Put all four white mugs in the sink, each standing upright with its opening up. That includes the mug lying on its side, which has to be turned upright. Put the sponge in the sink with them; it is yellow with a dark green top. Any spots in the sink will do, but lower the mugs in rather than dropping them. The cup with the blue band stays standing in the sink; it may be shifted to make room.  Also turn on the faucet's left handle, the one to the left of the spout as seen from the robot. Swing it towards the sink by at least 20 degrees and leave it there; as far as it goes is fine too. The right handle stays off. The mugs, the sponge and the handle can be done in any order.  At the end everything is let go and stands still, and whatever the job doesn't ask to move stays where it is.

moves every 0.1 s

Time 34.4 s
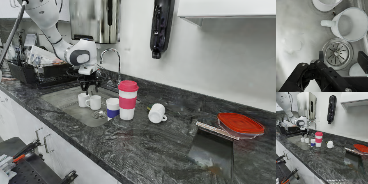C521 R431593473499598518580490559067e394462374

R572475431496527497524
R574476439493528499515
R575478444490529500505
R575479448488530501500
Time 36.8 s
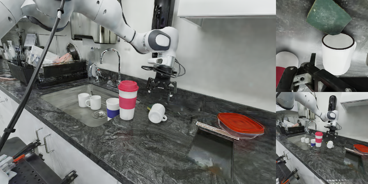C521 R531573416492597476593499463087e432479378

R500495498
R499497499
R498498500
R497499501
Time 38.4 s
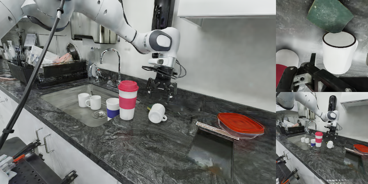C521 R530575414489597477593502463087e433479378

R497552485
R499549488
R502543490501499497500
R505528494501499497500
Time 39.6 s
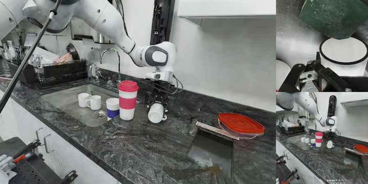C521 R528589410491597477593501464071e432479379

R492464490503499498490
R488455505509499498490
R484450517514499497490
R478454536523498496490
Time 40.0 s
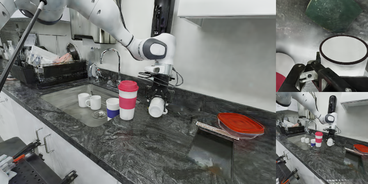C521 R528580413495599485594499465071e428473376

R473460550530497496490
R461470560535494497490
R451476564538492499490
R434481561534488501490
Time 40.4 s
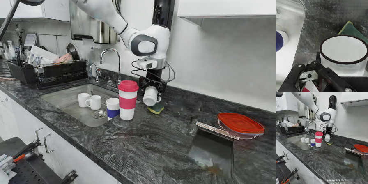C521 R519573432499598519596506472071e422463369

R422482556530485502490
R412482547526482504490
R407483540523481505490
R405484531521480505490
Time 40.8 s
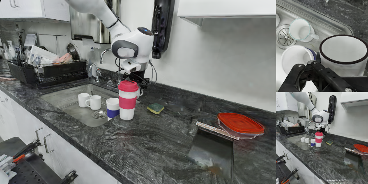C521 R495572449490590543599515492071e417456362

R405486525521480505490
R404488521520481505490
R405491519520481505490
R406496518520481505490
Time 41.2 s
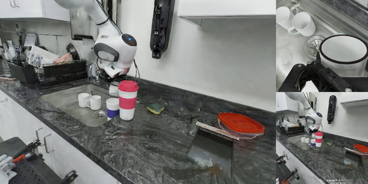C521 R466573458475579556597520515071e413452357

R407501518520481505490
R408508517521481505490
R408513517521481505490
R410518518522481506490
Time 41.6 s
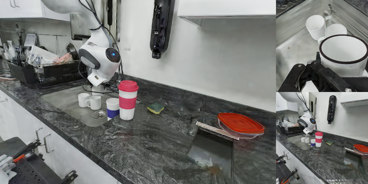C521 R437578463461566564591518537071e411452358

R413522520522481506490
R415527521523481506490
R416531523524481507490
R418534523524482507490
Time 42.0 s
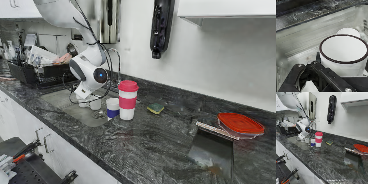C521 R410587466445549568581512557071e410458367

R420537524525482507490
R433542525522485507490
R445547525520488507490
R469550522514493505490
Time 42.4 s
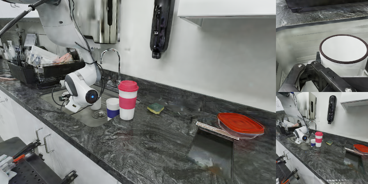C521 R389601469433533566571503570071e412470380

R487552519509496504490
R499542517506498504490
R503530517505499504490
R504516517504500504490
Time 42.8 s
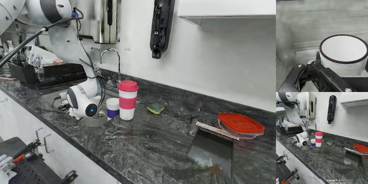C521 R386616470431531566569500572071e414483388

R503506515504500504490
R502499514503500503490
R501499511502500503490
R501499510502500503490
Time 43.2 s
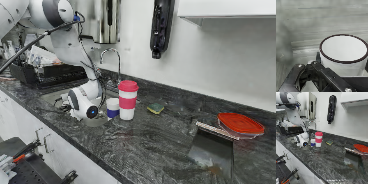C521 R387616471431529566569500572071e415486389

R501499509502500503490
R501499509502500503490
R501499509502500503490
R501499508502500503490
R501499505
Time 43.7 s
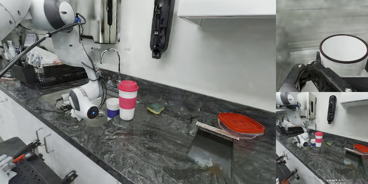C521 R387616473431527567569500572071e416487390

R500499502
hold
hold
hold
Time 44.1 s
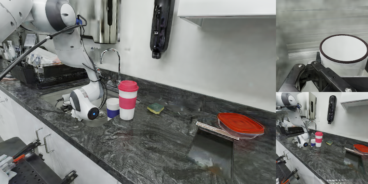C521 R387616474431525567570500572071e416488390

hold
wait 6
R499499499499499499516
R500499499499499500516
R500499499499500500516
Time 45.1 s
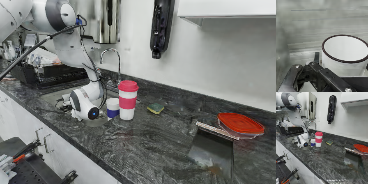C521 R387616473430525567569500572081e416488390

R501499500499500500511
R506489495
R510480489
R523462481498501498500
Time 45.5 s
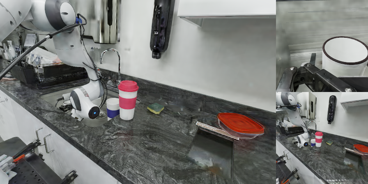C521 R388615473429526566568500573087e416485389

R534447473496502496500
R552437474491505491500
R565433476485509485500
R573434480481512481500
